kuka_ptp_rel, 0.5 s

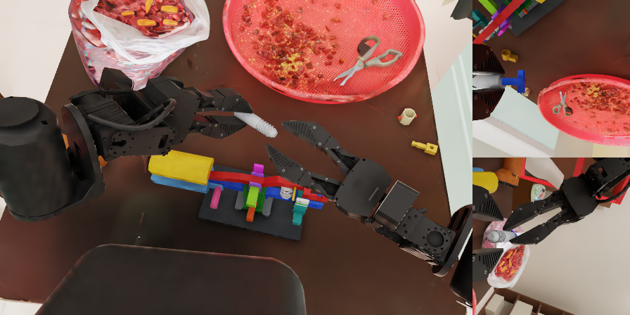R joints -68 -88 106 -133 -38 -26 -6, 387 -89 273, 56 82 -7, 80 -52 30, 38. L joints -101 54 -97 -145 -158 -45 22, 429 -19 270, 42 -65 -63, 58 -34 74, 20. Camera 73 -45 819, 45 4 -89, 9 -100 0

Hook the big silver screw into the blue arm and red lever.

R: PTP_REL {A1 -0.59, A2 3.49, A3 -0.55, A4 0.67, A5 -0.86, A6 2.31, A7 -1.77}
R: GRIP(37.3)
L: PTP_REL {A1 0.00, A2 0.07, A3 0.00, A4 -0.01, A5 -0.02, A6 0.02, A7 0.00}
L: GRIP(7.9)
